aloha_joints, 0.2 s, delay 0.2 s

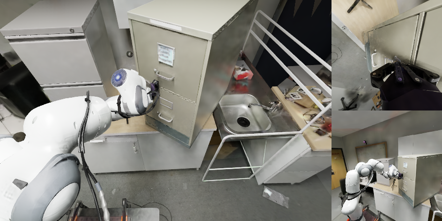R joints -45 10 21 -116 -32 165 127, 670 -289 390, 56 -35 -76, 62 -43 65, 0. Camera 8 -340 1006, 66 1 -75, 0 -100 0
[-0.788, 0.171, 0.374, -2.029, -0.558, 2.873, 2.211, 0.00]

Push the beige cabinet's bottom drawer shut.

[-0.793, 0.032, 0.379, -2.162, -0.509, 2.898, 2.182, 0.46]
